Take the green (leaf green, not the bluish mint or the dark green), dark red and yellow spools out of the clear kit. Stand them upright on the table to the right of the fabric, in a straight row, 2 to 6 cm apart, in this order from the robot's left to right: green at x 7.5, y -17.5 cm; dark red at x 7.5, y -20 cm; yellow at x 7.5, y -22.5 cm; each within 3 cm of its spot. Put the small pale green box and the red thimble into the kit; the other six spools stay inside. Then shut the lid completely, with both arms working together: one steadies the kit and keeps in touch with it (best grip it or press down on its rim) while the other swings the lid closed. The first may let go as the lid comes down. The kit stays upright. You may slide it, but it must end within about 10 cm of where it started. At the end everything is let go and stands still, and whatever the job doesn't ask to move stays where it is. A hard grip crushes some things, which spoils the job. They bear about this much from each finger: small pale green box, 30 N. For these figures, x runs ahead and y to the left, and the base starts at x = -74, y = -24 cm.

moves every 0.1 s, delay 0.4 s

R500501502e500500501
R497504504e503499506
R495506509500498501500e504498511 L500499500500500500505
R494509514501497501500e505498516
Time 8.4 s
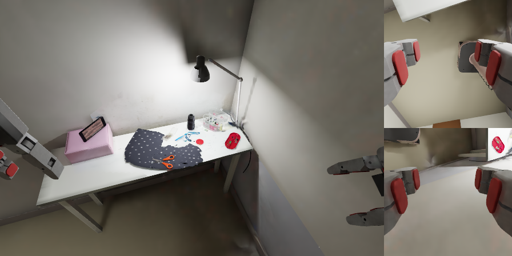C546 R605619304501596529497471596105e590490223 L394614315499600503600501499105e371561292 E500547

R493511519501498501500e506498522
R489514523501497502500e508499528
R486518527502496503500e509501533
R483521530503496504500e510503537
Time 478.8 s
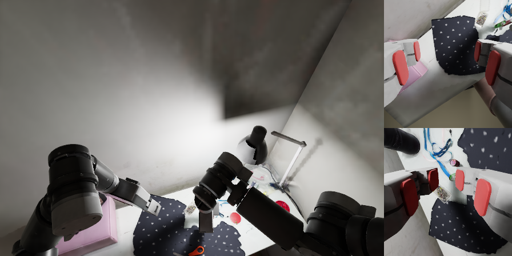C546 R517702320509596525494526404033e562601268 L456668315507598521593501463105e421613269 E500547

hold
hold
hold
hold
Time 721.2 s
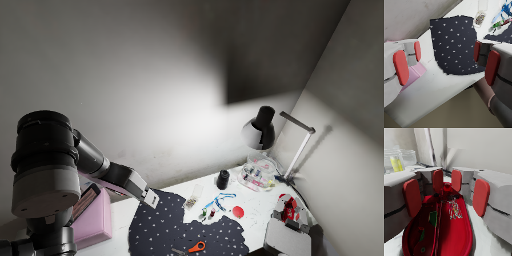C547 R611702335548519586587501451019e578626236 L455651314508598520593500463104e429604274 E500547

Re490500506
Re490500505
Re490500505
Re490500505
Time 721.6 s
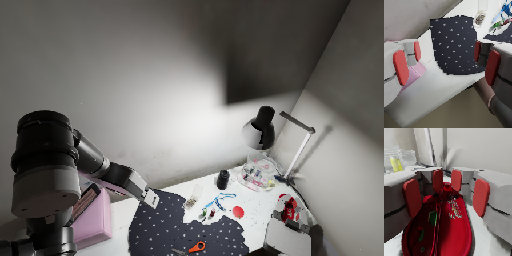C547 R611702335548519585587501451019e578626236 L455651314508598520593500463106e429604274 E500547

Re490500505
Re490500505
Re490500505
Re490500506
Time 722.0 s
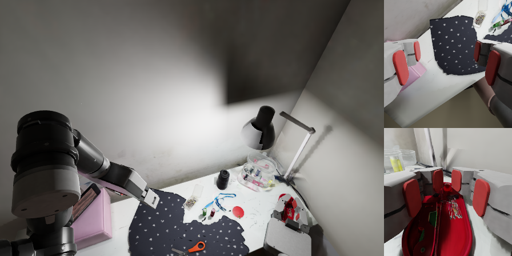C547 R611702335548519585587501451019e578626236 L455651314508598520593500463105e429604274 E500547

Re490500506
Re490500505
Re490500505
Re490500505
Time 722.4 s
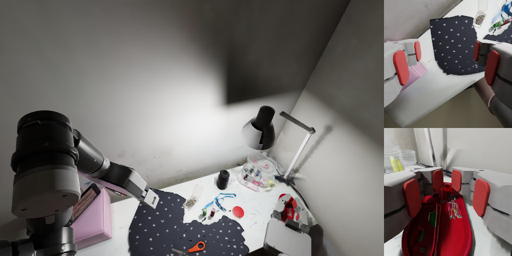C547 R611702335548519585587501451019e578626236 L455651314508598520593500463105e429604274 E500547

Re490500505
Re490500505
Re490500505
Re490500505
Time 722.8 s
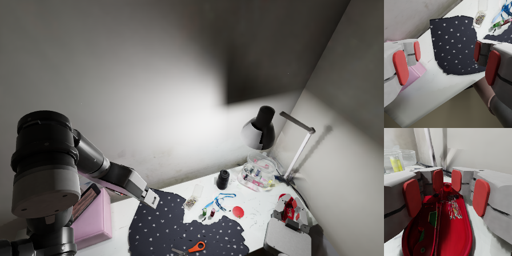C547 R611702335548519585587501451019e578626236 L455651314508598520593500463106e429604274 E500547

Re490500505
Re490500505
Re490500505
Re490500506
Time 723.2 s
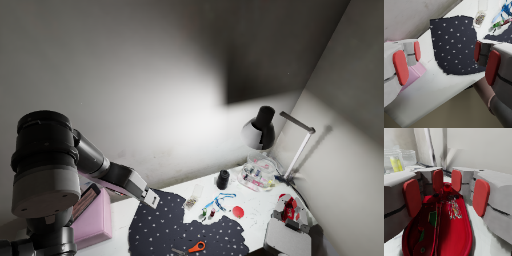C547 R611702335548519585587501451019e578626236 L455651314508598520593500463105e429604274 E500547

Re490500506
Re490500505
Re490500505
Re490500505
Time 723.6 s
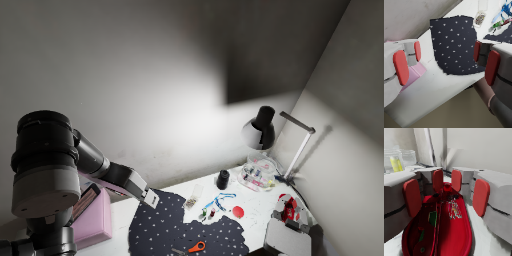C547 R611702335548519585587501451019e578626236 L455651314508598520593500463104e429604274 E500547

Re490500506
Re490500506
Re490500505
Re490500505
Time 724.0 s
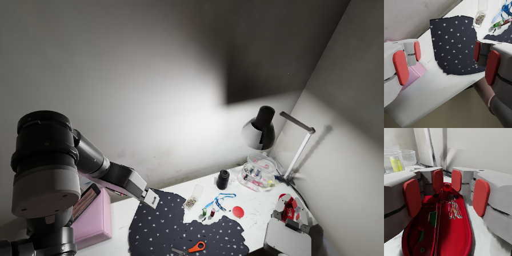C547 R611702335548519585587501451019e578626236 L455651314508598520593500463105e429604274 E500547

Re490500505
Re490500505
Re490500505
Re490500505
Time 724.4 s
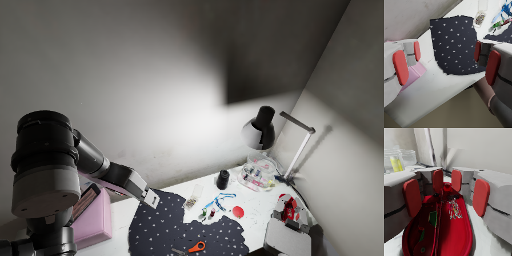C547 R611702335548519585587501451019e578626236 L455651314508598520593500463105e429604274 E500547

Re490500506
Re490500506
Re490500505
Re490500505
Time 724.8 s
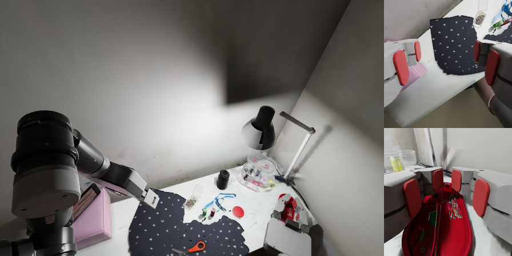C547 R611702335548519585587501451019e578626236 L455651314508598520593500463104e429604274 E500547

Re490500505
Re490500505
Re490500505
Re490500505
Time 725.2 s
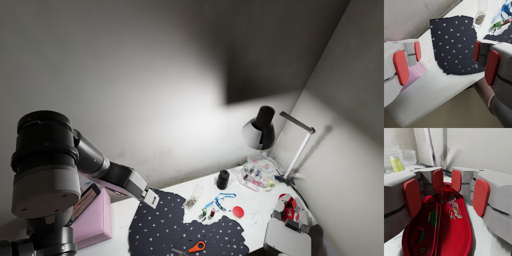C547 R611702335548519585587501451019e578626236 L455651314508598520593500463105e429604274 E500547

Re490500505
Re490500506
Re490500506
Re490500505
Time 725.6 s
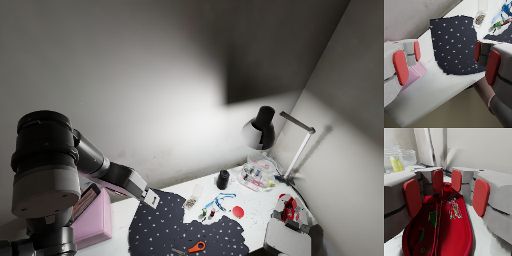C547 R611702335548519585587501451019e578626236 L455651314508598520593500463105e429604274 E500547

R500496501
R500492501
R499489502498500501500
R497487502497500503500
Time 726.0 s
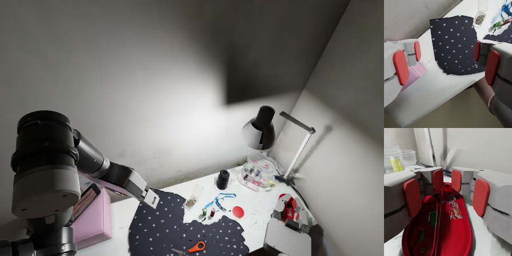C547 R611702335548519585587501451019e578626235 L455651314508598520593500463104e429604274 E500547

R498486502496500503500
R499486501496500503500
R500491500498500502500
R500494500498500501500
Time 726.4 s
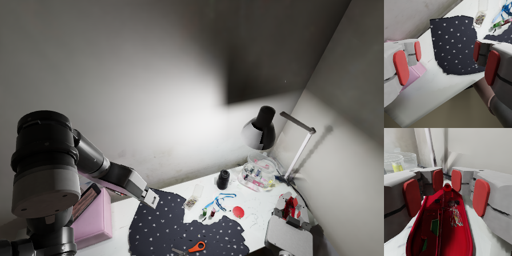C547 R611699336548521585587500451019e577625223 L455651314508598520593500463105e429604274 E500547

R499494501497500501500
R500496501
hold
hold
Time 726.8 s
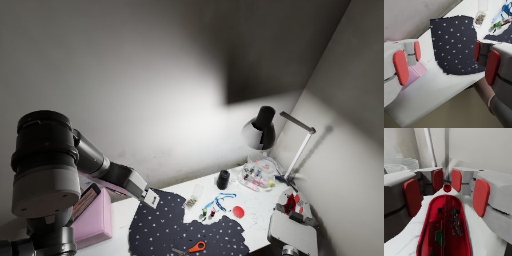C547 R611694336547527584587501451019e576622211 L455651314508598520593500463105e429604274 E500547

hold
hold
hold
hold
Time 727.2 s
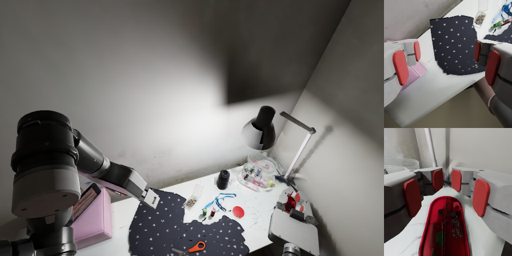C547 R611692337547528583587500451019e575621208 L455651314508598520593500463105e429604274 E500547

hold
hold
hold
hold
